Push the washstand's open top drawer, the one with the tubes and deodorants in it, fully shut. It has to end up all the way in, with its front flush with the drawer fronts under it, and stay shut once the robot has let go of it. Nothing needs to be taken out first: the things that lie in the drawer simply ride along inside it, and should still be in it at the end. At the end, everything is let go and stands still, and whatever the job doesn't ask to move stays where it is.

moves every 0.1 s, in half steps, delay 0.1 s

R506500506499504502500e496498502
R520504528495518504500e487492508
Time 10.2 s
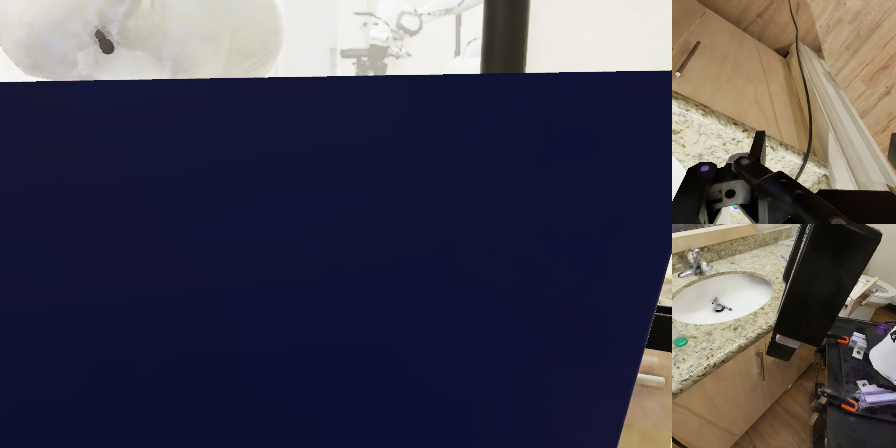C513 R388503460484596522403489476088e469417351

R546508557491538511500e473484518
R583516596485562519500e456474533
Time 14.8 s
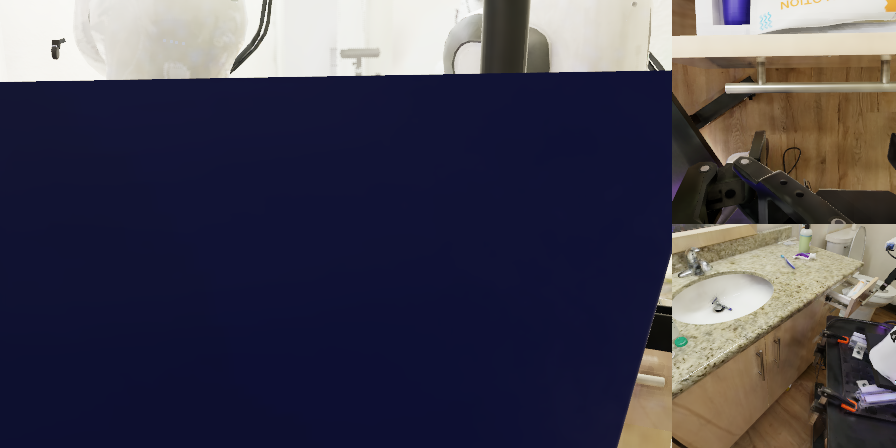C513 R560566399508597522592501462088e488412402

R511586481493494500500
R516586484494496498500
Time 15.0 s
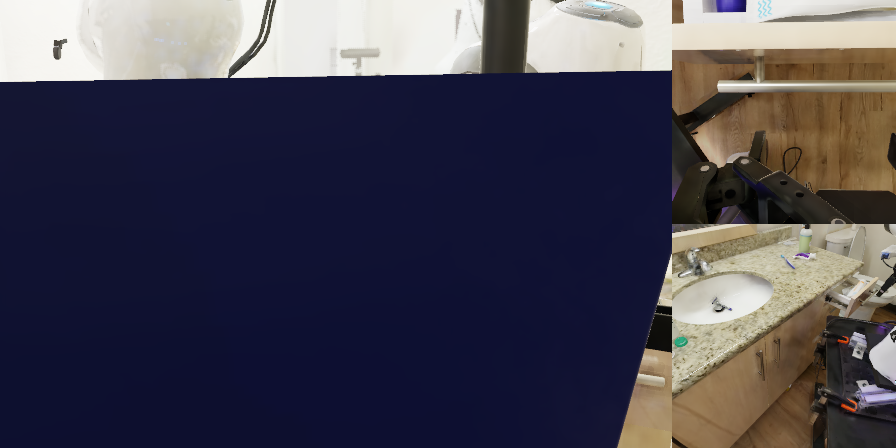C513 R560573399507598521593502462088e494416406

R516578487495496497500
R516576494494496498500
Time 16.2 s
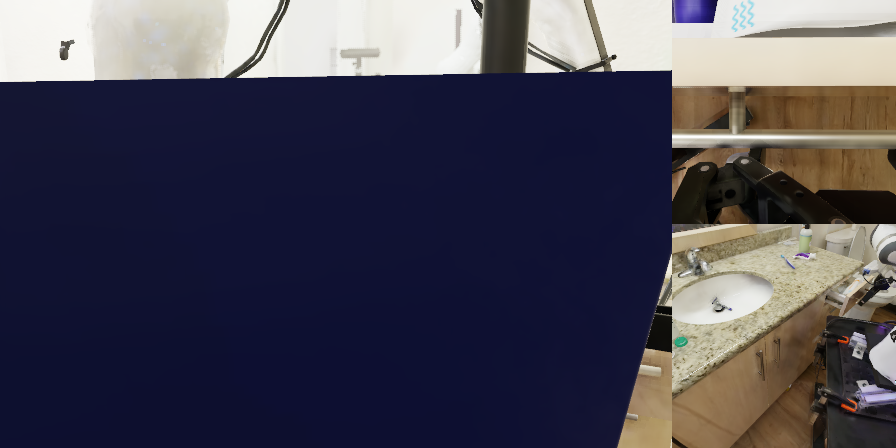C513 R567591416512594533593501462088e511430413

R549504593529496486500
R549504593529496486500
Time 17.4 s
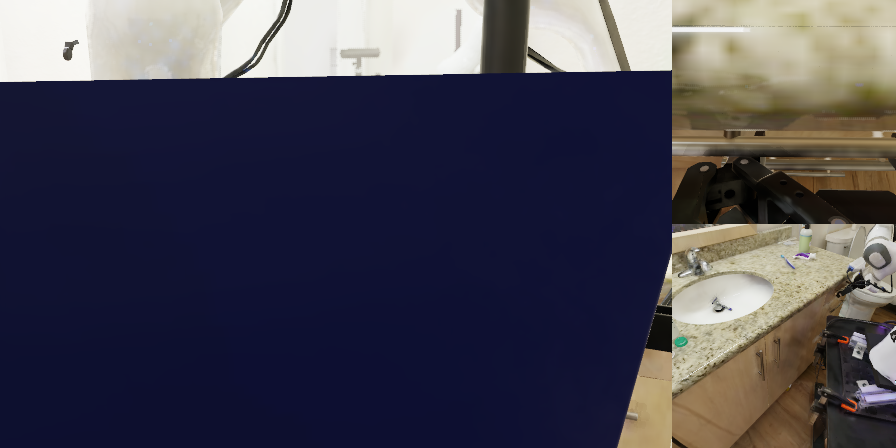C513 R578592443522580557593501463089e516437414

R523496534
R523496534
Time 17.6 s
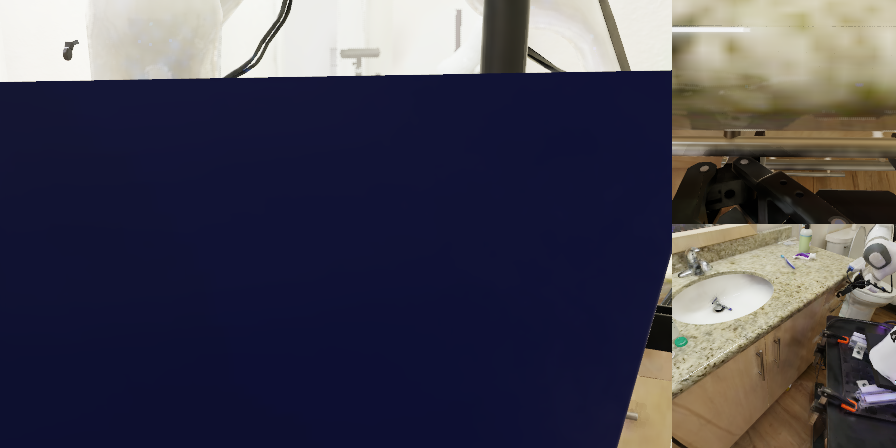C513 R578592443522580557593501463089e516437414

R513490506
R503486478
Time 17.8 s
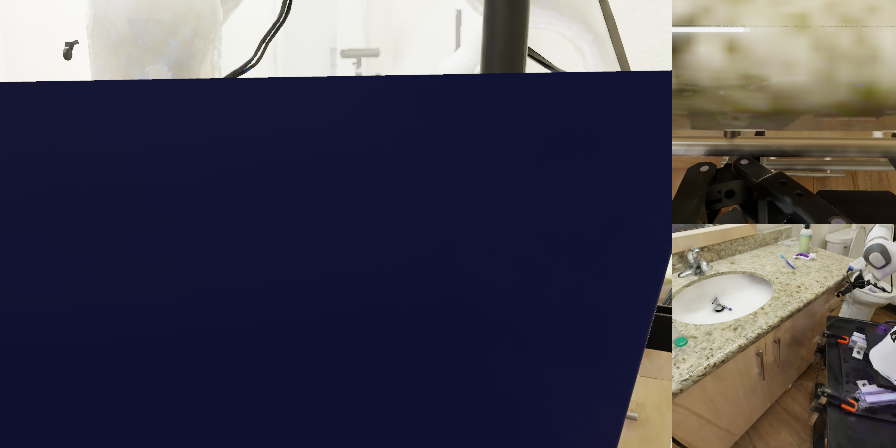C513 R578592443522580557593501463089e516437414

R495484463
R484460434
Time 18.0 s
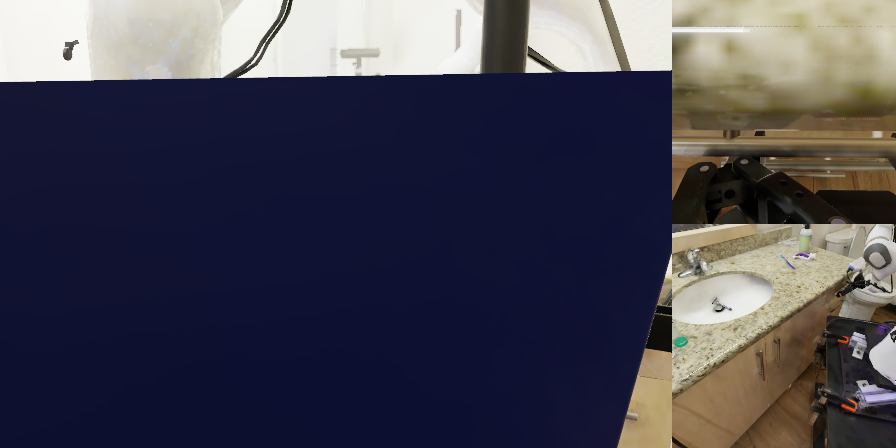C513 R579592443522579557593501463089e516437414

R468438407
R459406403
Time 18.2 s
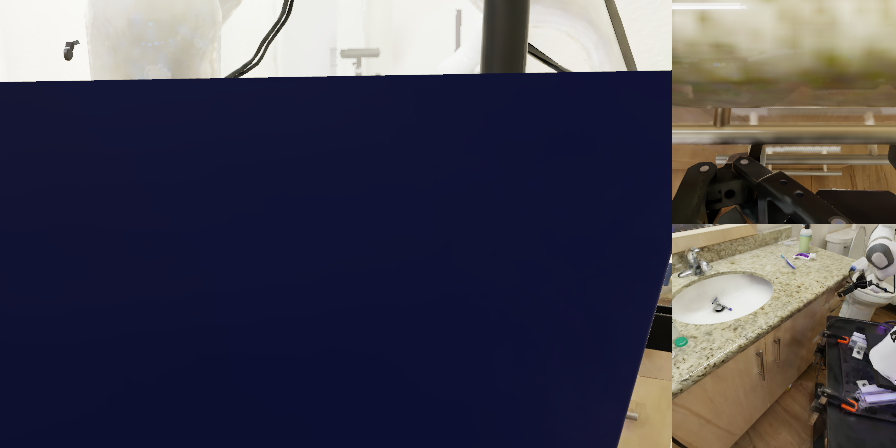C513 R579591438523579557593501462089e516435412

R453380411
R458370441
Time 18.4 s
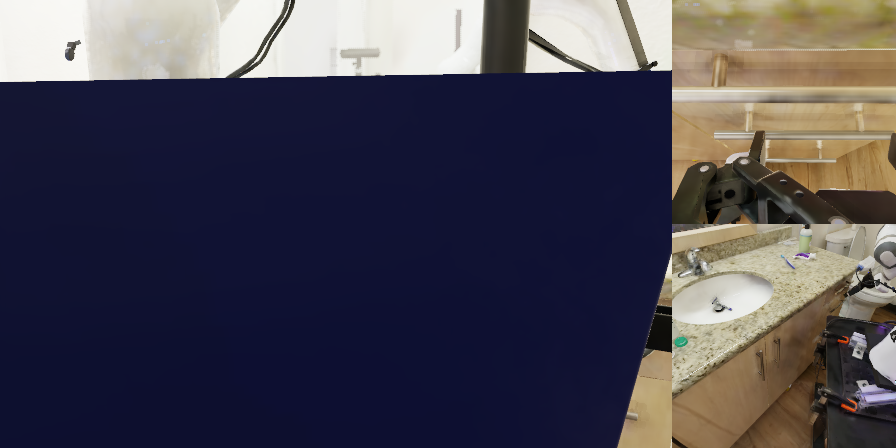C513 R578586431523579557593500463089e513431408

R460370466
R463402487
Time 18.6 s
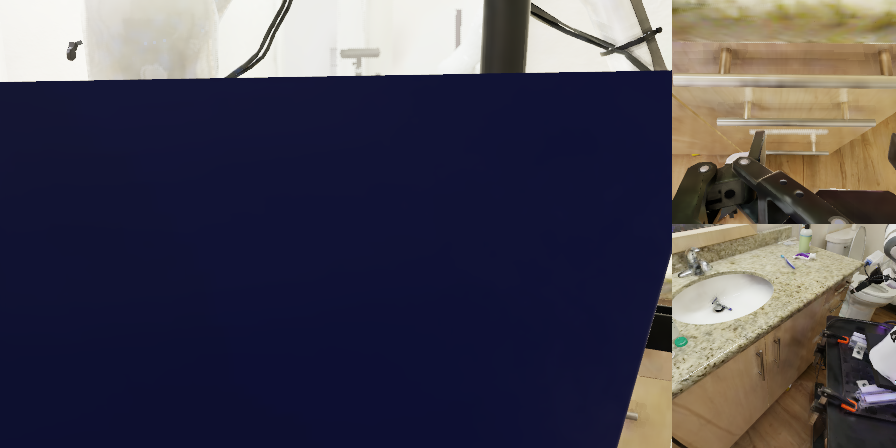C513 R577577427524579557593499463089e508425405

R464436493
R467468492
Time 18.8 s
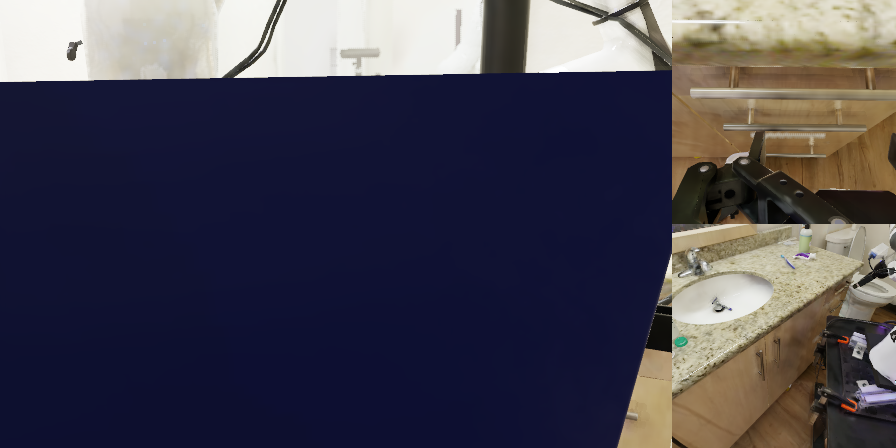C513 R577571428524578558593499463089e504422404

R468486491
R472492491
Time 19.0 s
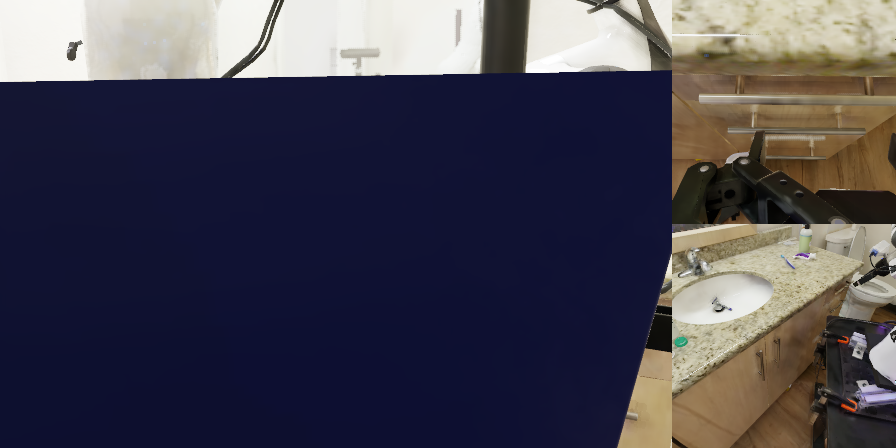C513 R576571428524578558593499463089e502421404

R479490491
R490488493
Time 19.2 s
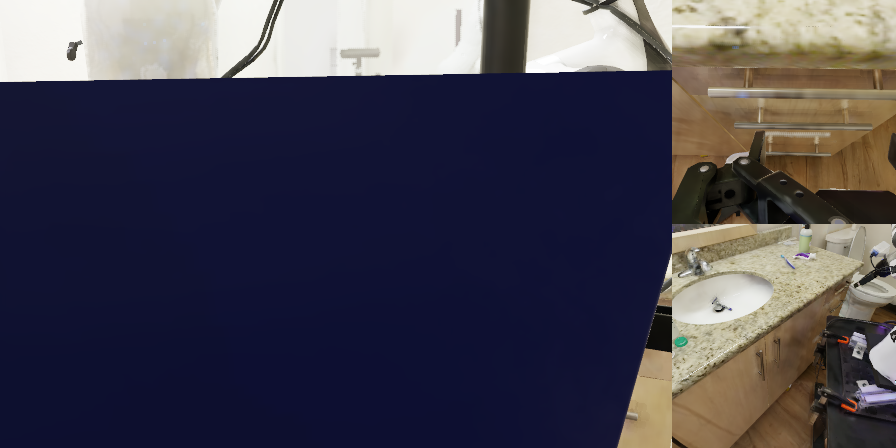C513 R573571427522579558593500464089e502420403

R497490498
R500494500
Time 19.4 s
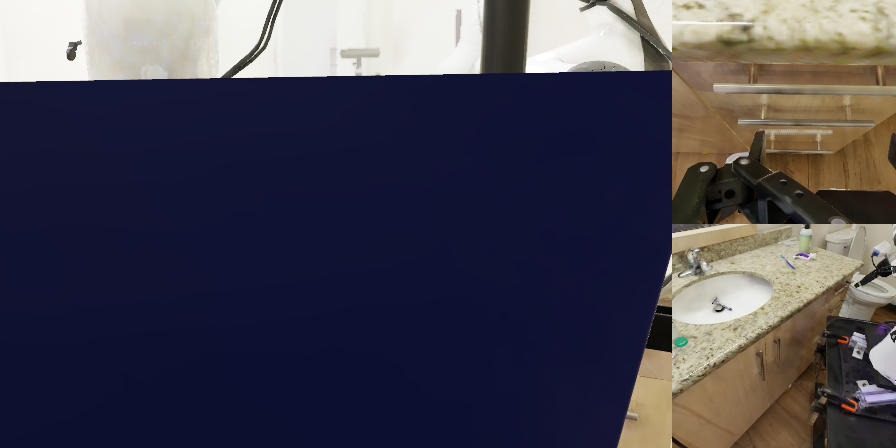C513 R573570426522579558593500464089e501419403

hold
hold
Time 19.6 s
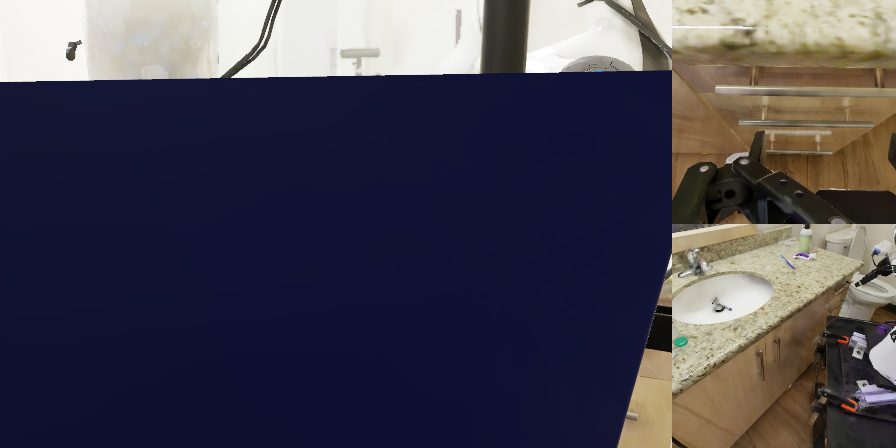C513 R573569427522578558593500464089e500419403

R501504498
R501504498
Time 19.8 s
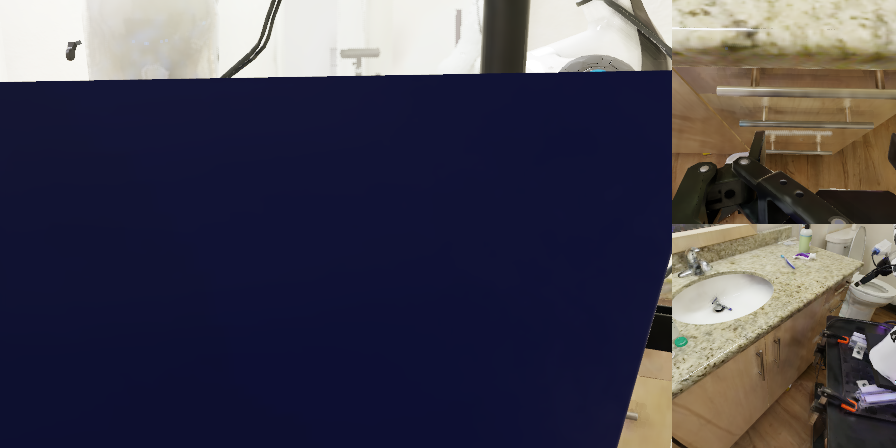C513 R573569427522579558593500464089e500419403

R501504498
R501504498
R503504499
R503504499
R503504499
R503504499
R503504499
R503504499
R503504499
R503504499
R502504501
R502504501
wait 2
R504500501
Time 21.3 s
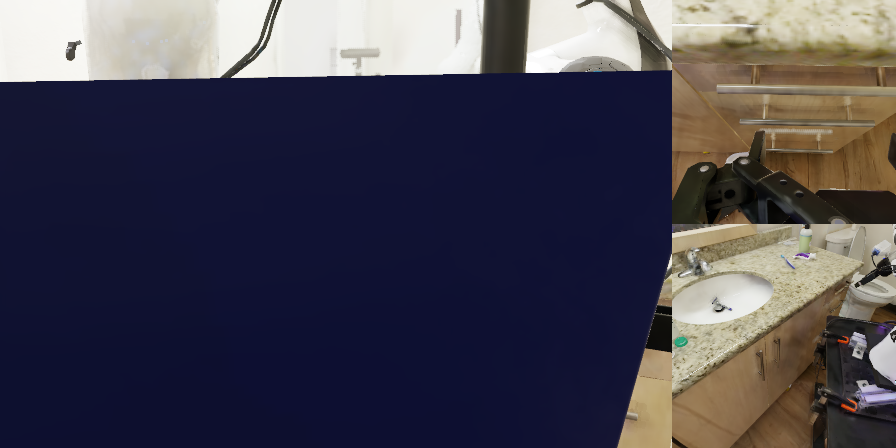C513 R573569427522579557593500464089e500419403

done
